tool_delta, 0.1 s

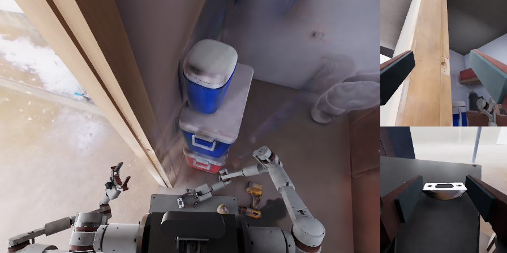R -74 1310 140, -92 14 -37, -37 0 93, 56. L -310 865 227, 54 -76 36, 55 0 -83, 69. Camera 1716, -2 89 46, 100 2 0

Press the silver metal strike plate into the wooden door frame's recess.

R509501511504495486494 L500500500500500500501
